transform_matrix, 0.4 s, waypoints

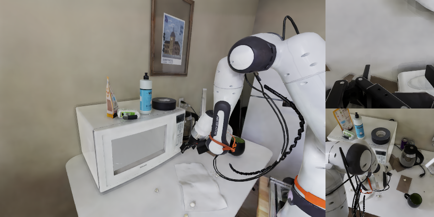R 514 -173 41, 41 -20 -89, 38 92 -4, 89. Camera 193 550 544, 57 -77 -28, -79 -61 4
matrix: -0.829 0.380 0.410 0.514 0.324 0.924 -0.203 -0.173 -0.456 -0.035 -0.889 0.041; gripper: 0.089

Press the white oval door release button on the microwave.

matrix: -0.821 0.373 0.432 0.520 0.306 0.927 -0.218 -0.181 -0.482 -0.047 -0.875 0.037
